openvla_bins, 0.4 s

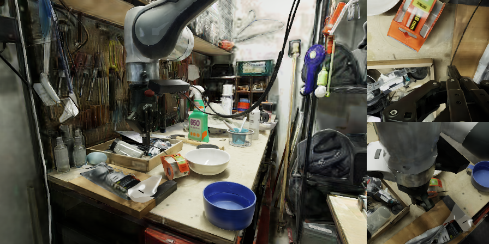R -108 55 571, 1 98 22, -50 19 -84, 1. Camera 273, -1 -98 -19

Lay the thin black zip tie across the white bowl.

161 122 138 127 134 129 0
